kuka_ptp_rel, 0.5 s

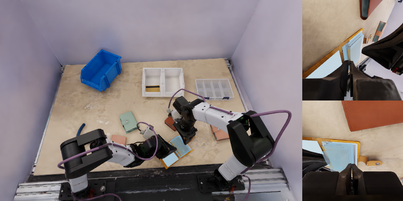R joints 28 95 55 -50 -8 -2, 192 -173 29, -9 12 -99, 50 -85 -15, 0. L joints -67 108 38 34 -8 -94, 161 -110 21, 43 -68 -59, 31 -50 81, 1. Camera -90 3 864, 54 -2 -84, -5 -100 -1

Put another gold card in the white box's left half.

L: PTP_REL {A1 -0.23, A2 -1.90, A3 -2.89, A4 0.97, A5 -0.19, A6 -0.13}
L: GRIP(0.0)
